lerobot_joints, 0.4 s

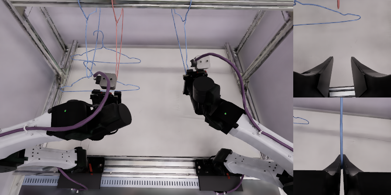R joints 48 59 53 -10 41 8, 298 -142 298, 97 10 -21, 11 -99 4, 4. L joints -77 63 77 -75 -56 -57, 170 140 302, 86 -6 -50, -7 -100 0, 35. Camera -115 14 853, 49 1 -87, 2 -100 0
{"right_j1.pos": 48.1, "right_j2.pos": 58.6, "right_j3.pos": 52.7, "right_j4.pos": -9.9, "right_j5.pos": 41.1, "right_j6.pos": 7.6, "right_grip.pos": 4, "left_j1.pos": -77.0, "left_j2.pos": 63.4, "left_j3.pos": 77.2, "left_j4.pos": -75.5, "left_j5.pos": -55.9, "left_j6.pos": -57.2, "left_grip.pos": 40}

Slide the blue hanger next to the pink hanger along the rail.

{"right_j1.pos": 51.6, "right_j2.pos": 61.7, "right_j3.pos": 64.0, "right_j4.pos": -29.3, "right_j5.pos": 46.4, "right_j6.pos": 15.6, "right_grip.pos": 0, "left_j1.pos": -77.6, "left_j2.pos": 63.9, "left_j3.pos": 78.2, "left_j4.pos": -77.2, "left_j5.pos": -56.4, "left_j6.pos": -57.6, "left_grip.pos": 41}
